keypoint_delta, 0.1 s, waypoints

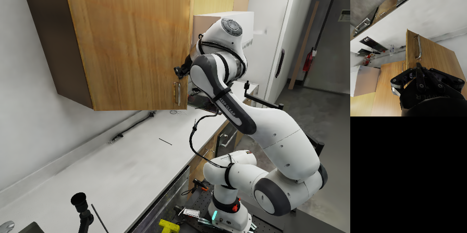R 23 286 823, -40 65 65, -86 -1 -51, 0. Camera 1145, 0 51 86, 100 0 0

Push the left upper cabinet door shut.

R488498567496497500503497504
